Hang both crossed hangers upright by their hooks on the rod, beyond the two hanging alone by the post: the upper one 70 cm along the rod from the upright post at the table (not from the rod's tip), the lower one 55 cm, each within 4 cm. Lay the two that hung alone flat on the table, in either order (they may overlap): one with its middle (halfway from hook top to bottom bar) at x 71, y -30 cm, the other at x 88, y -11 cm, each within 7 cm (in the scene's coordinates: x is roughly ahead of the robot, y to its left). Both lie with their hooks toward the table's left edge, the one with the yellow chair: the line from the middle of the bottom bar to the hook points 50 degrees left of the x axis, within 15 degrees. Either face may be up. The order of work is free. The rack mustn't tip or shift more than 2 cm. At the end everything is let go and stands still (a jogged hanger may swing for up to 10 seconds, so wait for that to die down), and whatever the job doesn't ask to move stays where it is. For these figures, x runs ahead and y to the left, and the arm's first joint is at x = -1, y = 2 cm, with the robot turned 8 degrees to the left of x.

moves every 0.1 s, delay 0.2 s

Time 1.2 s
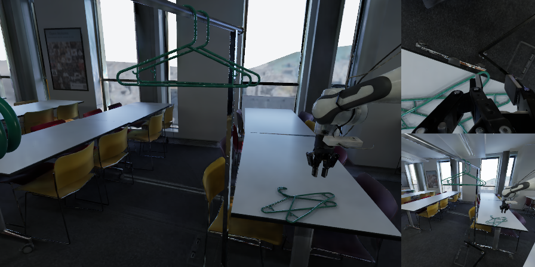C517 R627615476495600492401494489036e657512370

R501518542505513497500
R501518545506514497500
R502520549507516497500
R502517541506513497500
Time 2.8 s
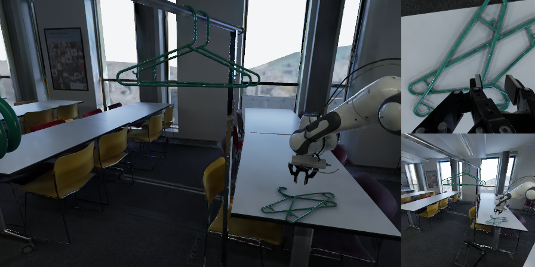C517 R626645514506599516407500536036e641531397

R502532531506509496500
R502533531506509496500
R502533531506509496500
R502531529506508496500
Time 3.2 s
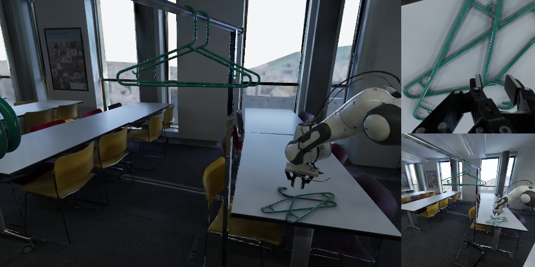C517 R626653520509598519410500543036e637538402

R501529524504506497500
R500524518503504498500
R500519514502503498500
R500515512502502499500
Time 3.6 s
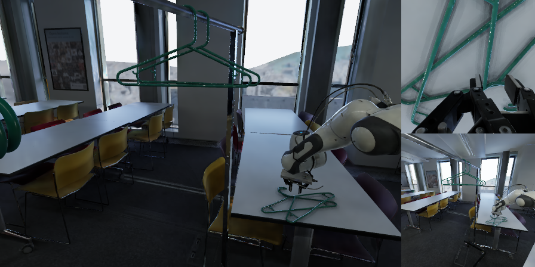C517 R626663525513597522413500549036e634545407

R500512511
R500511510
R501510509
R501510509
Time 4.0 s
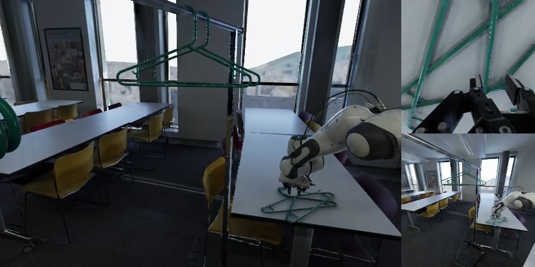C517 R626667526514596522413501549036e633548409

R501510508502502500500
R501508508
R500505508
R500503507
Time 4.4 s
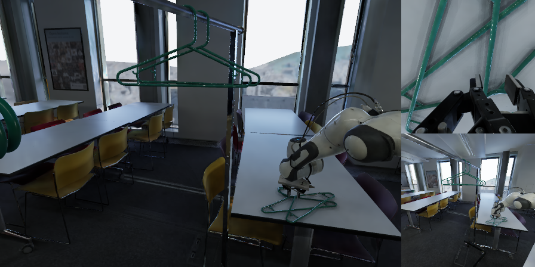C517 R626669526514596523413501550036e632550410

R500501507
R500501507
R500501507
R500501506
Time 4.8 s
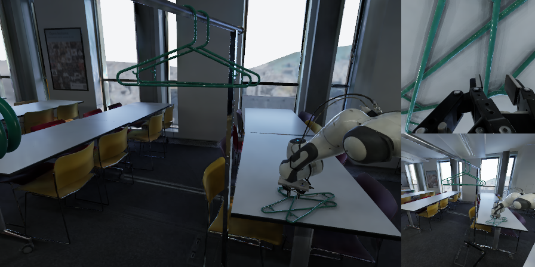C517 R626670527514596523413501550036e632551410

R500502504
R500501502
hold
hold
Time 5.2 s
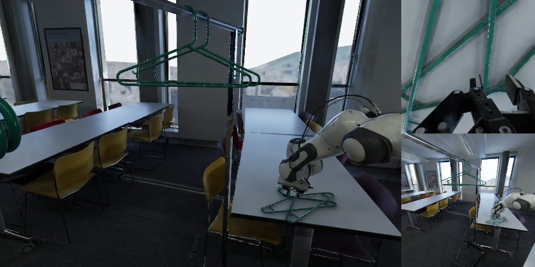C517 R626670528514596524414500551036e632551410

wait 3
R501506498
R501513497
R501517497
R501520497
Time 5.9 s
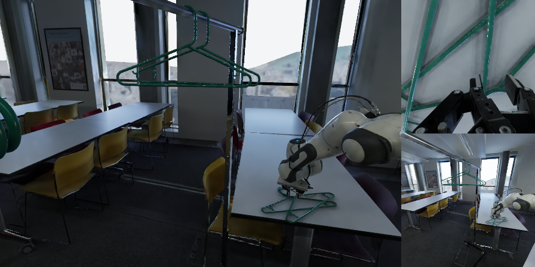C517 R626671528514596524414500551036e631552411

R500518498
R499516499
R498513499
R497512500
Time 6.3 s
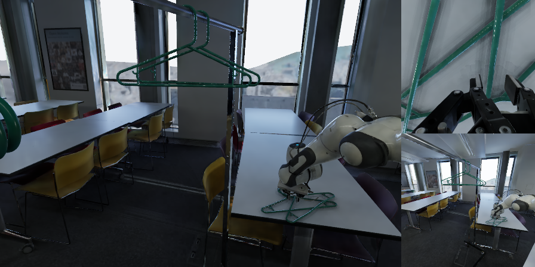C517 R627676528515596524414501551036e631555412

R497509501500500501463
R497506501500500501463
R497503501500500501467
R497502501500500501477
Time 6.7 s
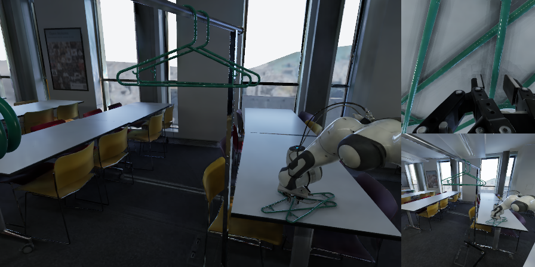C517 R627679528515596524414501551023e630556412

R497501500500500501487
R497501500500500501492
R497501500500500501492
R497501500500500501492
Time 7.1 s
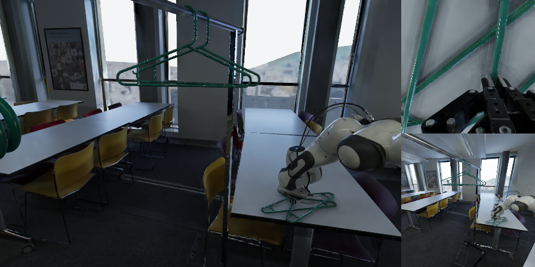C517 R627679528515596524414501551008e630557413

R498501500
hold
hold
hold
R501493500
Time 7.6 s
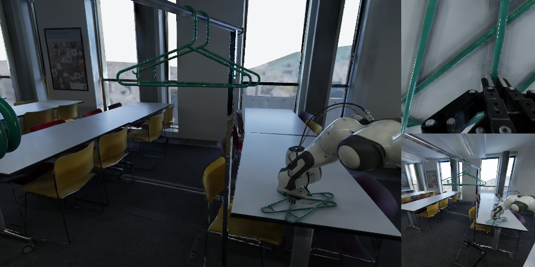C517 R626679528515596524414500551008e630557413

R501484499
R501469499
R501454498
R502447496
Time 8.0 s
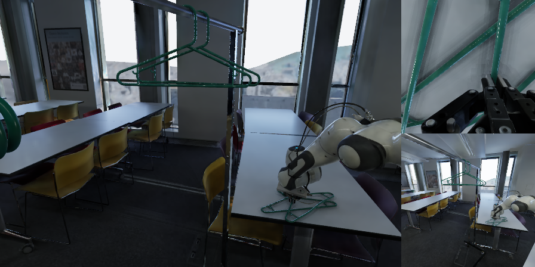C517 R626678529514596525414499551008e631555412

R504447492497500499492
R506461488496499498492
R507475486496499497492
R508488485496498497492
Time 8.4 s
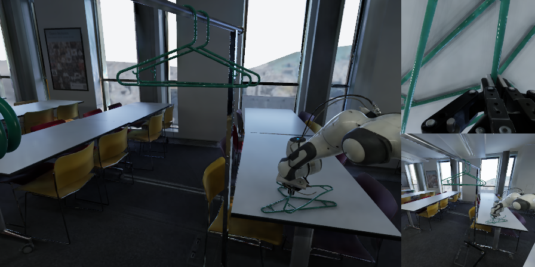C517 R624665531512596527415496552008e632551410

R509494485496498496492
R509495485496498496492
R508494486497498496492
R507493488497498497492
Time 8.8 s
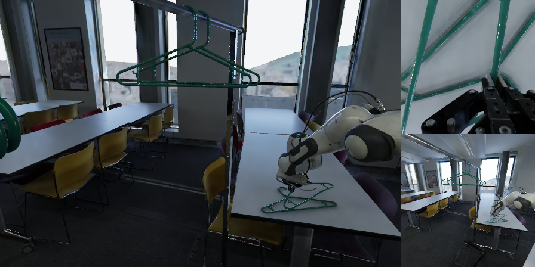C517 R625664531512596526415497552008e633549409

R504493491
R502495494
R501497497
hold
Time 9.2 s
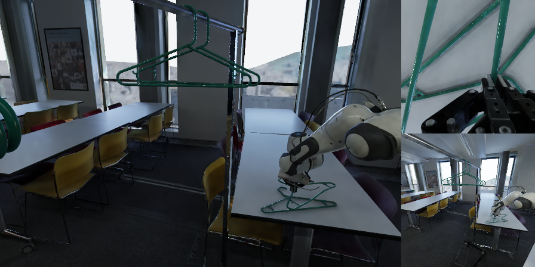C517 R626662528514596523414500551008e632547408

hold
R500502502
R499502503
R499501503
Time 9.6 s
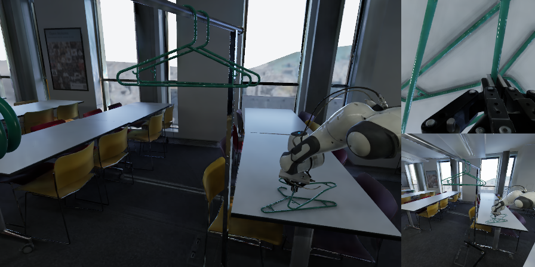C517 R627662527514596523414501551008e633546408

R499501503
R499501503
R499501503
R499501503
R499501503
R499501503
R499501503
R499501503
R499501503
R499501503
R500501503
R500501502
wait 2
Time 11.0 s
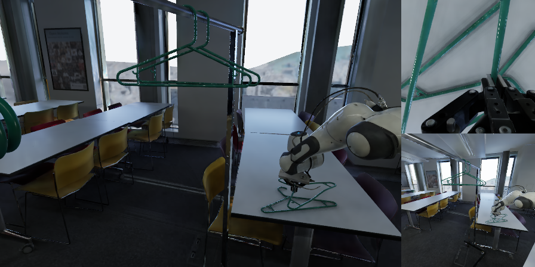C517 R626662527514596523414501551008e632547408

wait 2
R493491492500498503492
R485482484499496505492
R473468470497492508492
R462456455496489512492
R457447443494487514492
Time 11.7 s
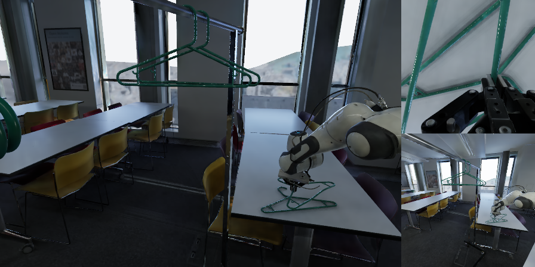C517 R624660527513596524413499548008e633544406

R469458448494490511492
R470457444493489511492
R469458440493488512492
R463455436492486514492
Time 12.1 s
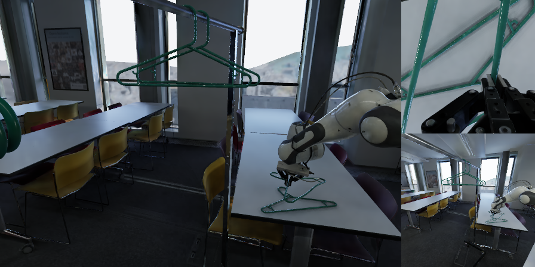C517 R613647518501597522408492539008e636534399

R461451432492485514492
R473462445494489511492
R474461444495489511492
R472460442495488511492
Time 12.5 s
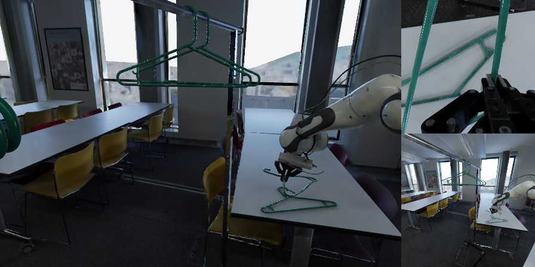C517 R602634506487598517406483529008e641526390

R466456437494486513492
R463451434494485514492
R463448432495485514492
R464448432496485514492
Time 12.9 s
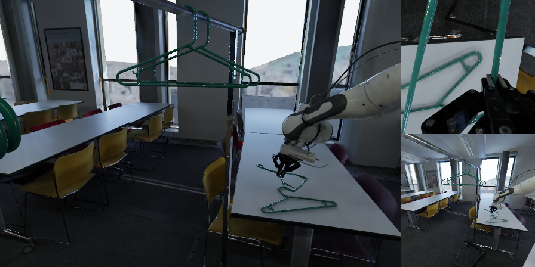C517 R592623494475596511405474519008e646519381

R465449431496485514492
R466451431497485514492
R466452432497485514492
R466452432498485514492
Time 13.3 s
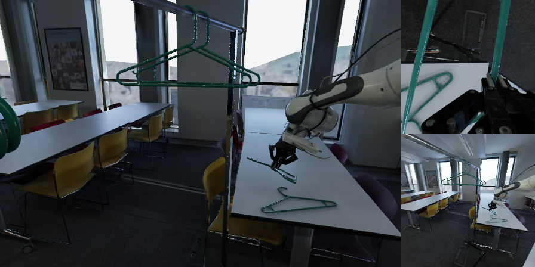C517 R580607478462592503408462506008e651514371

R466453432498485514492
R467453432499485514492
R467454432499485514492
R468454432500485514492
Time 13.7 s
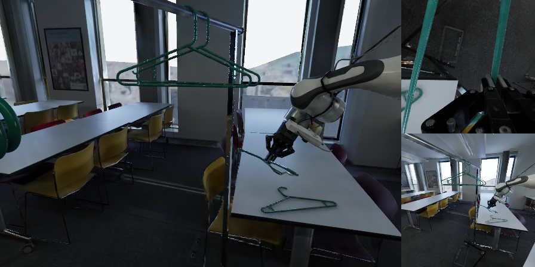C517 R568592463450586495414449494008e656510362

R468454432500485514492
R469455432501485515492
R470455432501486515492
R471455433501486515492
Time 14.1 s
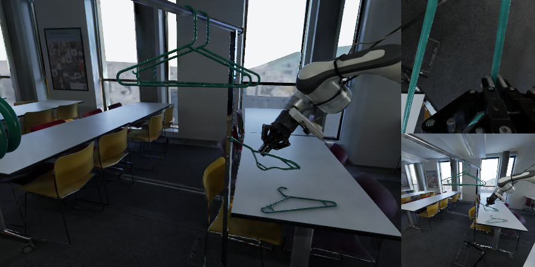C517 R557577446439579488424438482008e660509354

R472455433501486515492
R472455434501486515492
R472455435500487516492
R472456436500487516492
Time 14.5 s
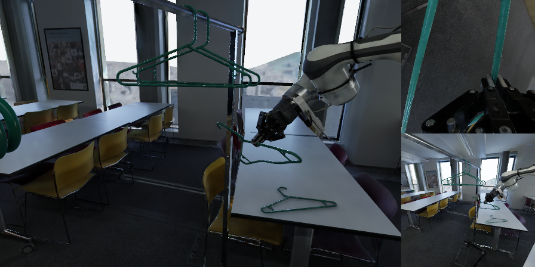C517 R547562430430569480437428471008e664508347

R472456437500487516492
R473455438500487516492
R473454438499487516492
R472452439499488516492
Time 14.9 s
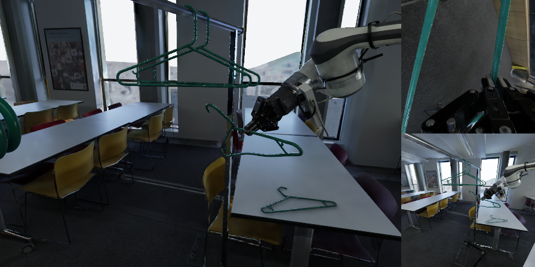C517 R537548413423557471453419464008e668509343

R472450441499488517492
R471449442499488517492
R471449443499488517492
R471449444498488517492
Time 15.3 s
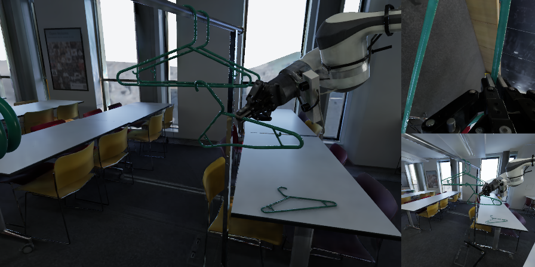C517 R528533396419544461472413461008e670509341

R470449445498489518492
R469449447498489518492
R467450448498489518492
R463451451497490517492
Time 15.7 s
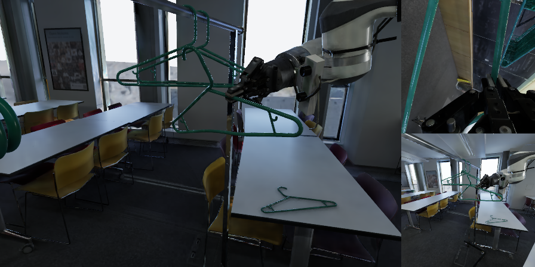C517 R520518379418528451492408460008e670509341

R459452452496490517492
R454453455495491517492
R450454457495491516492
R449462466494493514492
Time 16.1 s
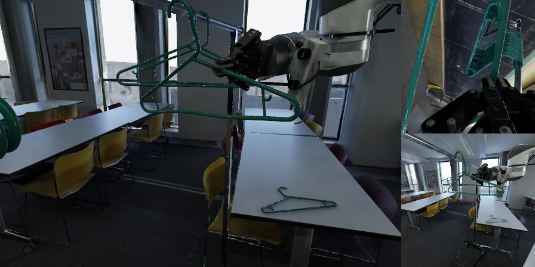C517 R511502363420512441512407464008e666509343

R450469474494495511492
R455476481494496509492
R461480486495497507492
R466484491495498505492
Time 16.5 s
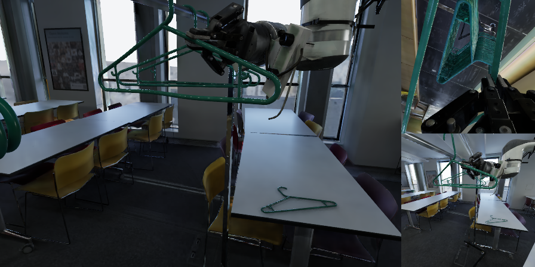C517 R499493352425500434526408471008e657509347

R470488494495499504492
R473490496495500503492
R477492496496501503492
R480493497496501502492
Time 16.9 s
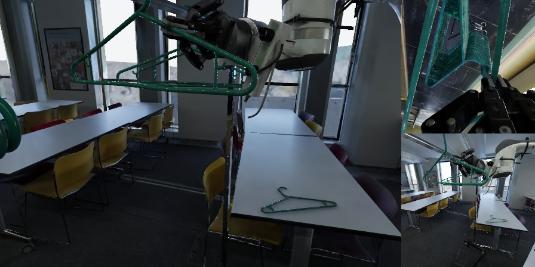C517 R491490350427494432530408476008e649510350

R482494496496501502492
R483494497496501502492
R484495497497501502492
R484496497497501502492
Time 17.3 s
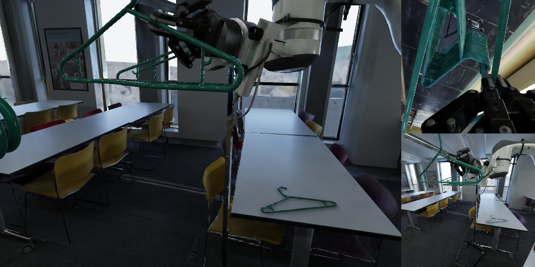C517 R488488349427492432531407478008e645511352

R487496497497501501492
R490497497
R492497497
R494497498
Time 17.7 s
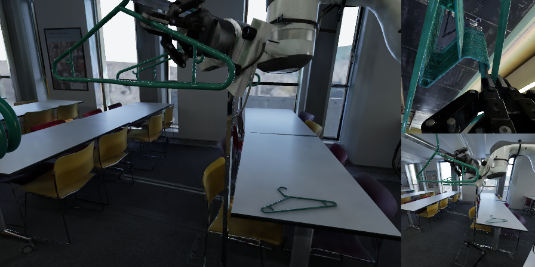C517 R485488349428491431532407480008e643512353

R495497498
R495498498
R495499498
R497499498
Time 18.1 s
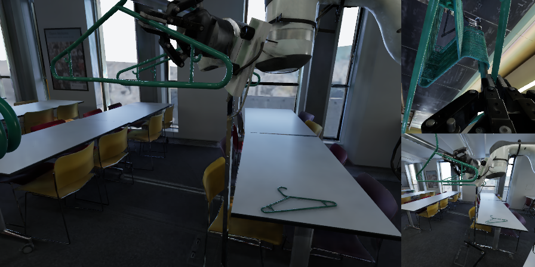C517 R484487348428490432532407480008e643512353

R498500499
hold
hold
hold
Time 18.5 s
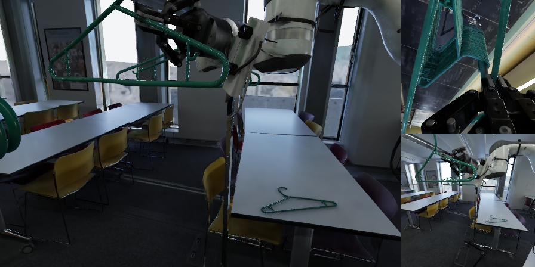C517 R484487348427489432532407481008e642512353

R492500507
R482499514502500500492
R472500520
R465501525503500500492
R463502527503499499492
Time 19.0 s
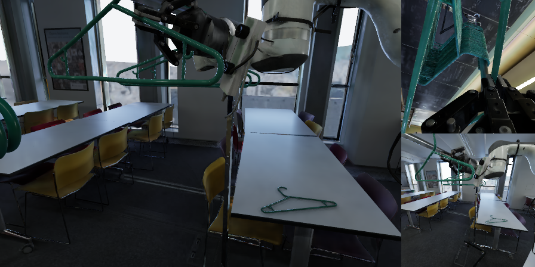C517 R481487350427488433532407481008e638513355

R463501527503499498492
R470499523502499498492
R476498518
R482501512
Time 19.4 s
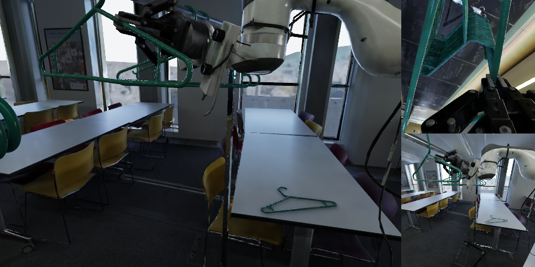C517 R470487357426489433533408478008e629518359

R487505508
R492511504501498498492
R496516501501498497492
R499513499501498497492
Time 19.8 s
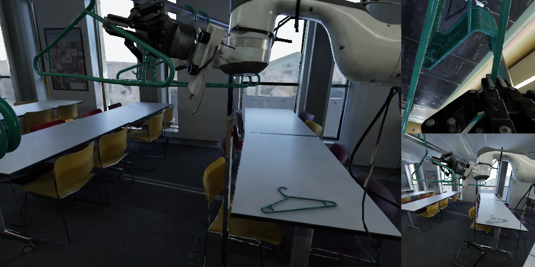C517 R465488360426489434533408478008e623522362

R502513497502498498492
R504514496502498498492
R505516496502498498492
R505516496502498498492
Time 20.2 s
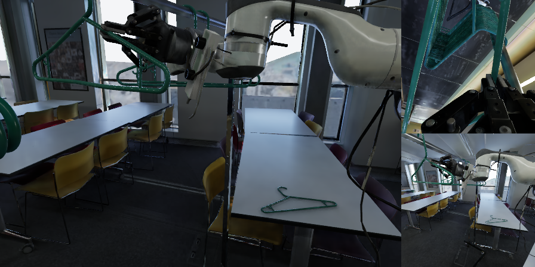C517 R464490361426489433533408479008e621523363

R506516496
R508516495
R509517495
R511517495
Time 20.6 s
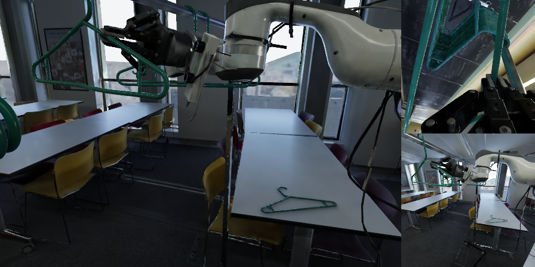C517 R464493360426490433533408478008e621523363

R511514495
R512511496
R512509496
R512509497
